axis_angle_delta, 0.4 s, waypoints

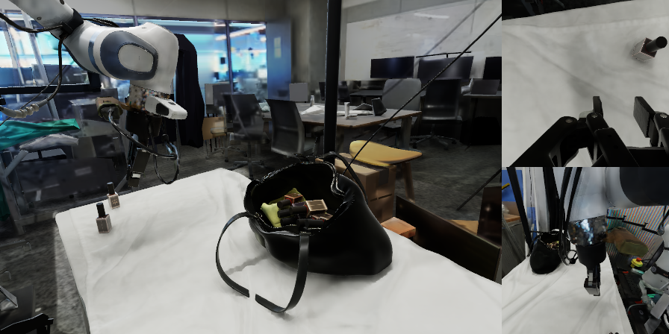R 437 244 157, -32 8 -95, 11 99 5, 37. Camera 317 -473 397, 51 80 -32, 83 -55 -4

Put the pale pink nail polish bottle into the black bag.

position: -6.3 7.4 -1.7; rotation: -0.11 0.95 -0.30 10.5; gripper: 3.7
